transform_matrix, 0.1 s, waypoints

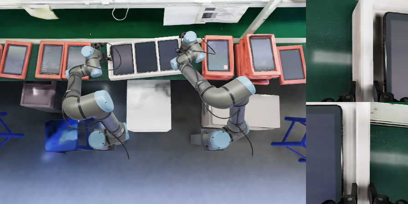R 653 -194 68, 9 1 -100, 10 -99 0, 19. L 602 379 62, 20 -23 -95, 10 -96 26, 27. Camera 10 14 1652, 16 1 -99, 0 -100 -2
right matrix: 0.991 0.100 0.085 0.653 0.099 -0.995 0.012 -0.194 0.086 -0.003 -0.996 0.068; gripper: 0.019
left matrix: 0.975 0.100 0.197 0.602 0.145 -0.962 -0.233 0.379 0.166 0.256 -0.952 0.062; gripper: 0.027

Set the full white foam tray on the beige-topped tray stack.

right matrix: 0.992 0.099 0.084 0.653 0.099 -0.995 0.011 -0.193 0.084 -0.003 -0.996 0.068; gripper: 0.000
left matrix: 0.976 0.100 0.192 0.602 0.144 -0.961 -0.234 0.379 0.161 0.256 -0.953 0.064; gripper: 0.026
